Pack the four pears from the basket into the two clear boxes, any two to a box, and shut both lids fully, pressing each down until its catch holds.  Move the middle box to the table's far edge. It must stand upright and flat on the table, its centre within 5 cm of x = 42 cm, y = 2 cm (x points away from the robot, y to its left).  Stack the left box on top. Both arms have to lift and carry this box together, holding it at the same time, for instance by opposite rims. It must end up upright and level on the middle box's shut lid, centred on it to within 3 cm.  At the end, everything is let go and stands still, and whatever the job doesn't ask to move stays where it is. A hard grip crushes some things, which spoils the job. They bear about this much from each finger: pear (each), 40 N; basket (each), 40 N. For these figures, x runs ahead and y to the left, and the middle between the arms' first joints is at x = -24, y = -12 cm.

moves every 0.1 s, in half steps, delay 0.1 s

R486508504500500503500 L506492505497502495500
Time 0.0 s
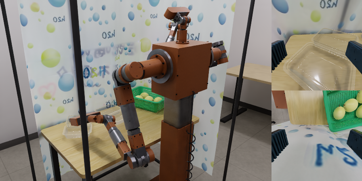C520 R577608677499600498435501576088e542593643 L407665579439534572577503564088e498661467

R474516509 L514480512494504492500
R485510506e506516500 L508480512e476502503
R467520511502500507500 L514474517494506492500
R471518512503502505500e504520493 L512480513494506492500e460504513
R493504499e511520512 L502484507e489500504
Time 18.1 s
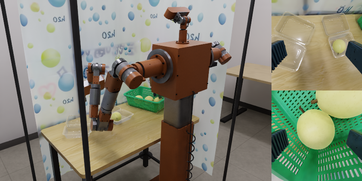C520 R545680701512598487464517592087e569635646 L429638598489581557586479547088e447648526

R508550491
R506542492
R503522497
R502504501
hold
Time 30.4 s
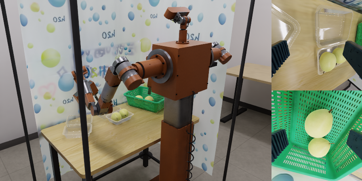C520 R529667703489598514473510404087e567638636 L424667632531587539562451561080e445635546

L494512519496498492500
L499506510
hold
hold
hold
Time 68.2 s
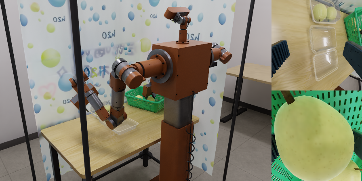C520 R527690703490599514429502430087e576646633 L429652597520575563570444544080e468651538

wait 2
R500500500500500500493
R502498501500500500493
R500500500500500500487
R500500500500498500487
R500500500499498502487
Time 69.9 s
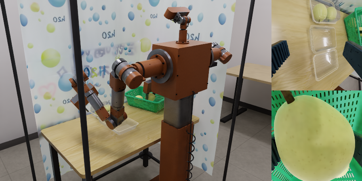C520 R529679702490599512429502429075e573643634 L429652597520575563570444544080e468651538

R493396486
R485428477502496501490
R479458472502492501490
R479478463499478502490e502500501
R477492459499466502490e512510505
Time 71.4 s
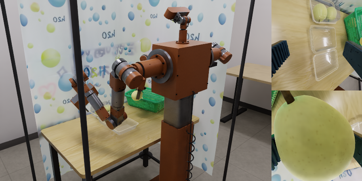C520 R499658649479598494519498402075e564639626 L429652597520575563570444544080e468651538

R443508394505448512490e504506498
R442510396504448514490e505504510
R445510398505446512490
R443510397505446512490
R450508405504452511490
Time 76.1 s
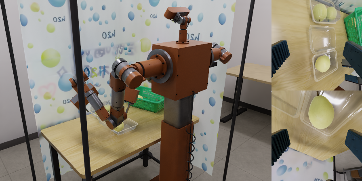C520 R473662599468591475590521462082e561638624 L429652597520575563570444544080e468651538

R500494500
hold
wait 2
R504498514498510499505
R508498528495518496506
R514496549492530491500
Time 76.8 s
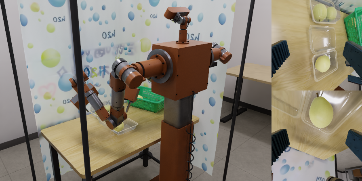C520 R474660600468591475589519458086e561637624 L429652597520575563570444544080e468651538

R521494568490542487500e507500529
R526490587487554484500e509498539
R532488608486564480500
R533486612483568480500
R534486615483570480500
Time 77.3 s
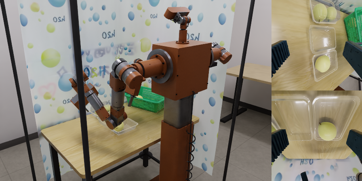C520 R481658623472594479558499419087e562637630 L429652597520575563570444544080e468651538

R534488615484570479500e498484540
R535488613484570479500e497480544
R534490618486572480500
R534494615486572483500
R535500616487572484500
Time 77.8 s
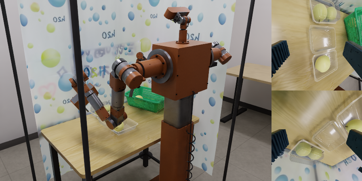C520 R491655655477596482491479403087e561632638 L429652597520575563570444544080e468651538

R535506616490574484500
R535508613490572484500
R535508613490572484500
R533506604492566485500
R529504593492558488500
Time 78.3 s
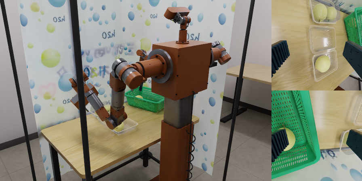C520 R501658686483598487427478435087e561626648 L429652597520575563570444544080e468651538

R521504571493548489500
R517504551495542490500
R513504540495542490500
R512504539495540490500
R508504531497526495500
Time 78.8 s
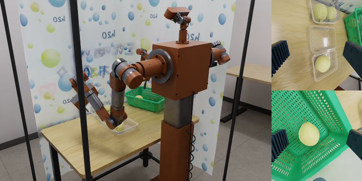C520 R506659702487598488404485476087e560619656 L429652597520575563570444544080e468651538

R508504525498514499500
R510514532498506499500
R513524540
R509530523
R503534505
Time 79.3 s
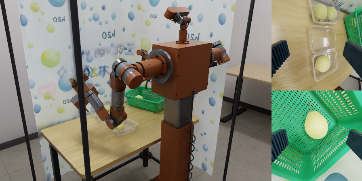C520 R508663712488599488402487487087e562616661 L429652597520575563570444544080e468651538

R501520498
R501506498
R503502500
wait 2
R491524498500504500500
R487548497500508500500
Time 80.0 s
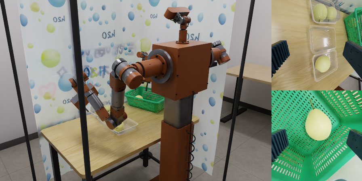C520 R508667712488599488402487487087e563618661 L429652597520575563570444544080e468651538

R490560494499506502500
R488568492499504502500
R491564492
R493560489
R496550492
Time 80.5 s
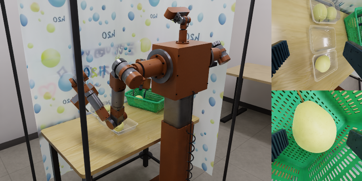C520 R505683711486598489401485491087e564621659 L429652597520575563570444544080e468651538

R497542495
R497520497
R501504498
hold
hold
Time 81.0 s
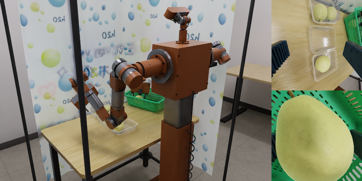C520 R504691709487598488401486491087e565623658 L429652597520575563570444544080e468651538

R500500500500500500494
R500500500500500500494
R500500500500500500489
R500500500500500500489
R500500500500500500489
R500500500500500500489
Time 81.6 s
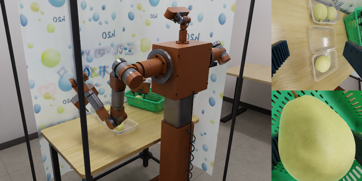C520 R504691709487598488401486491076e565623658 L429652597520575563570444544080e468651538

R500500500500500500494
R500500500500500500494
R500476500500500500494
R502452501500500500504
R502420504
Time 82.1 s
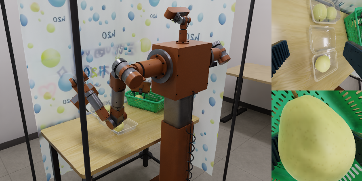C520 R505688709488598488401487491076e564622658 L429652597520575563570444544080e468651538

R502394504
R497392497
R497400485
R489434451499508502500
R481466421497514500500
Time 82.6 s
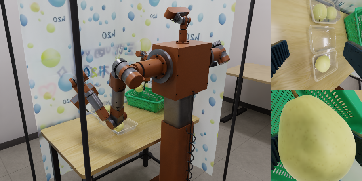C520 R505662706487598488401486493076e560617657 L429652597520575563570444544080e468651538

R477490391496514502500
R474502376495514503500
R471508370494514500500
R471508370494514500500
R482504425496506502500e502522452 Le500500500
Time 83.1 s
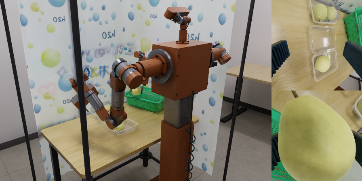C520 R499660676485598487401486508076e554625635 L429652597520575563570444544080e468651538

R485504425496508502500e508526460
R493502449500508500500e508520472 Le500500500
R495502478e510512503 Le499500502
R491502448499508502500
R490502447497508500500e506516474 Le500500500
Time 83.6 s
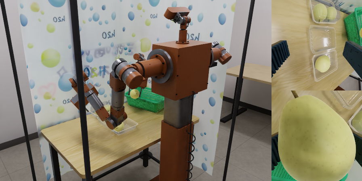C520 R496660662483598486402485515076e555630626 L429652597520575563570444544080e468651538

R495502478e511512512 Le500500500
R492504451500508500500
R490502447500506500500e507514477 Le500500500
R495500478e512512513 Le500500500
R492504451500508500500
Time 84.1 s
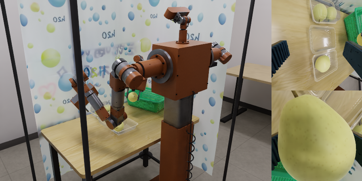C520 R494661649483597485403486519076e557633620 L429652597520575563570444544080e468651538

R490502447497508500500e507512480 Le500500500
R495500478e510510516 Le500500500
R492502451500508500500
R491504448500506500500e508512481 Le500500500
R497500479e511508518 Le500500500
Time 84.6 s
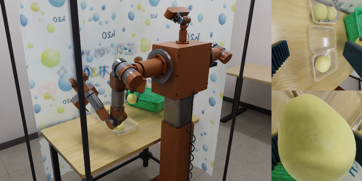C520 R491661637482597485404486525076e559636618 L429652597520575563570444544080e468651538

R492502451500508500500
R489502448499508502500e506508484 Le500500500
R495500478e509506521 Le500500500
R490504450497510500500
R491504448497510500500e504506485 Le500500500
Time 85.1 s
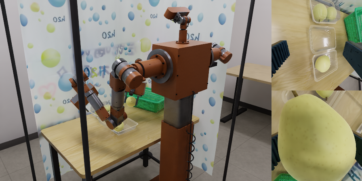C520 R490662627481597485406486531076e561638617 L429652597520575563570444544080e468651538

R488504424494510500500e505508478
R483522412497514500500
R489520441e511510491 Le500500500
R493526449e513512506
R493556465
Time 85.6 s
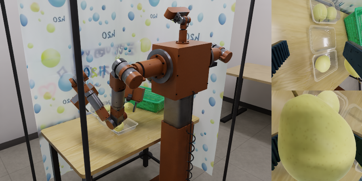C520 R486665609478596484409486539076e564641611 L429652597520575563570444544080e468651538

R500578479
R504566495e529524525
R503546500e520514532
R500522506
R502504501
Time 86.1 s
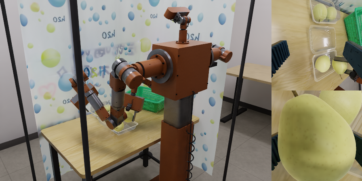C520 R486681605479596484409487539076e570646614 L429652597520575563570444544080e468651538

hold
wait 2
R498520499
R498540499500502500500
R498538499
R498532499
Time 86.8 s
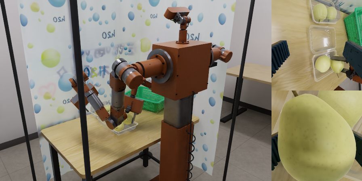C520 R485685605478596484409486540076e571647614 L429652597520575563570444544080e468651538

R498530496
R498528496
R498514499e504502511
Re501500511
hold
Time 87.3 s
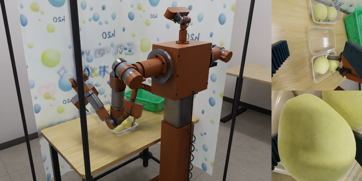C520 R484691604479596484409487540076e573648615 L429652597520575563570444544080e468651538

hold
hold
R500500500500500500514
R500500500500500500513
R500500500500500500506
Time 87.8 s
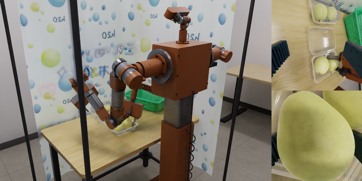C520 R484692604479596484409487540084e573648615 L429652597520575563570444544080e468651538

hold
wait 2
R506478502
R512454508
R509422508
R506396505
